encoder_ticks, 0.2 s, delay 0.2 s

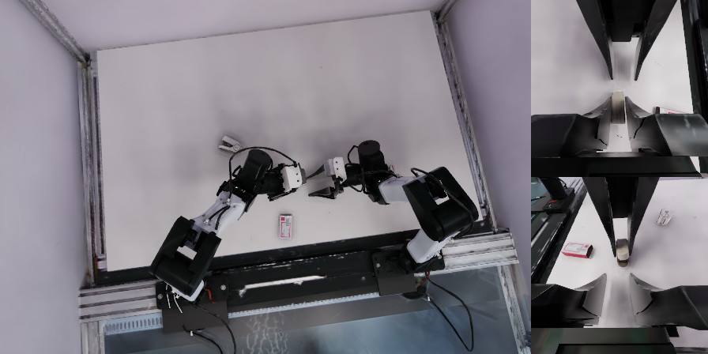R joints 18 106 28 43 -68 -32, 249 -70 38, 0 98 -22, 100 -1 -2, 43. L joints -38 102 47 11 41 33, 259 -12 49, 3 -85 -52, -100 -3 -1, 22. Camera 61 96 1163, 20 -3 -98, -14 -99 0
2256,3259,2364,2539,1273,1684,43,1618,3214,2583,2169,2515,2429,22

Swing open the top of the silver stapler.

2278,3305,2366,2630,1295,1722,43,1616,3235,2570,2197,2537,2428,0
